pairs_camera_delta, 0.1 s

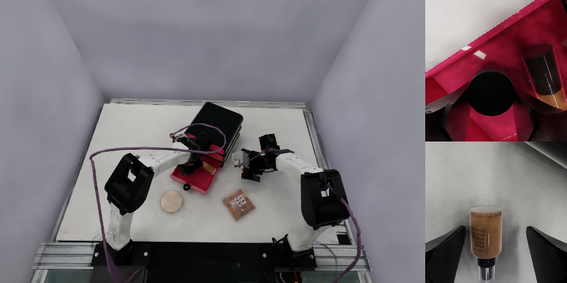R 152 125 1000, -59 25 76, 4 -94 34, 70. L -105 121 991, -26 19 95, 85 -43 32, 47. Camera 938, 3 -55 -84

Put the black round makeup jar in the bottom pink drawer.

R: position x=+0 y=+11 z=+0 rotation rx=-1.5 ry=-0.4 rz=+0.2 grip=+1 | L: position x=-7 y=-2 z=+4 rotation rx=+2.0 ry=-2.1 rz=-0.3 grip=-43
